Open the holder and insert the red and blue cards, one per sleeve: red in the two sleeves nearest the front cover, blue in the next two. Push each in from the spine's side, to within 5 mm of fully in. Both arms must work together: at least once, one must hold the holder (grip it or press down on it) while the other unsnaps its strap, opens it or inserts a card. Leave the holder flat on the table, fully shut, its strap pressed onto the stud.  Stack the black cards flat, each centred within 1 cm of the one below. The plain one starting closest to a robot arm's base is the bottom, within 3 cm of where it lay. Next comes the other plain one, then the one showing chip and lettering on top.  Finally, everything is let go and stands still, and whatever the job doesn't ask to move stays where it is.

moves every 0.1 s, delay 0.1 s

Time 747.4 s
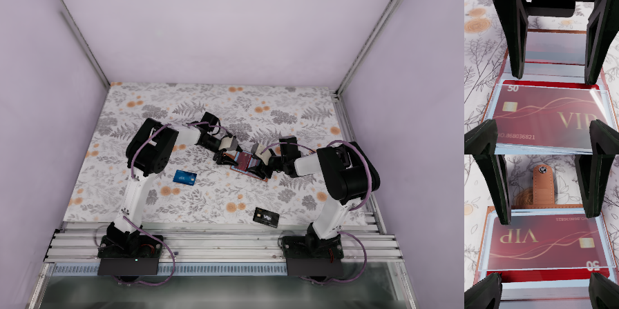C561 R527708355424558530537500593062 L514709357585545474471500404066

R504501497498500498500 L497510502500498504500
R506499496498500498500 L497510501500498504500
R505495496498500496532 L497510501500498505500
R504490497497499494532 L497510501500498505500
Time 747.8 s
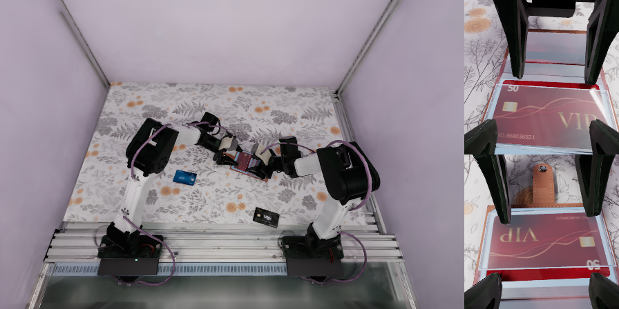C561 R527709355425559530538500593067 L514709357585545474471500404066

R502486498498498493521 L497510502500498504500
R498483496497496494500 L497510502500498505500
R497484495497496497500 L497510502500498505500
R497484496498496499500 L497510502500498505500
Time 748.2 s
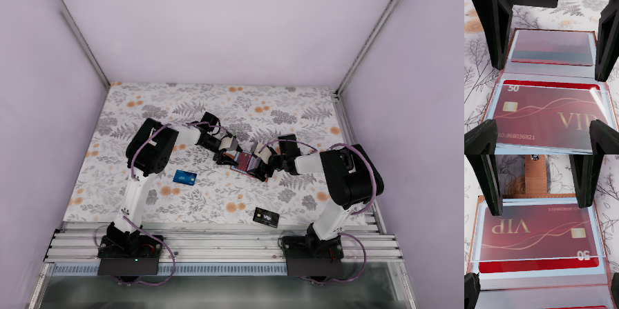C561 R528708355431566530539498592092 L514709357585545474471500404066

R497485499500497501500 L497510502500498505500
R498483506503498503500 L497510502500498505500
R498482507503499503500 L497510502500498505500
R498482508503499503500 L497510502500498505500
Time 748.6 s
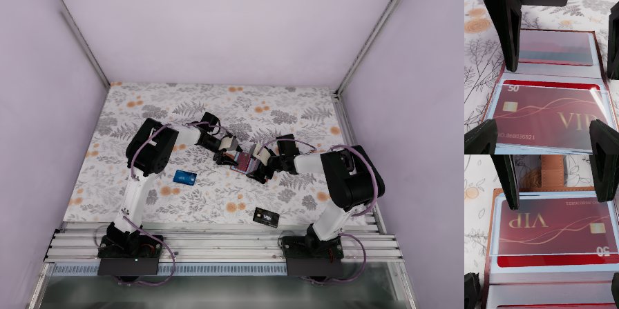C561 R528709352432569526537501593092 L514709357585545474471500404066

R498483508504499503500 L497510502500498505500
R498485509504499503500 L497510502500498505500
R498491505503499503500 L497510502500498505500
R499496502 L497510502500498505500
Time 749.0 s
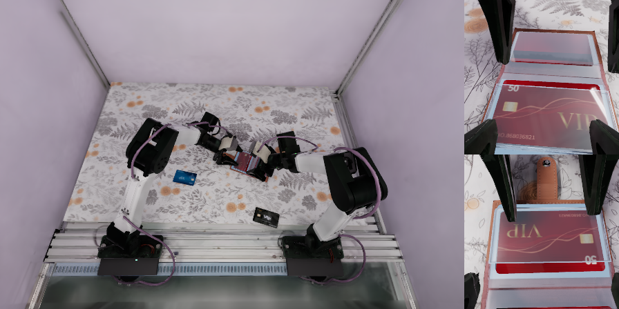C561 R527705354432568528536499593092 L514709357585545474471500404066

L497510502500498505500
L497510502500498505500
L497510502500498505500
L497510502500498505500
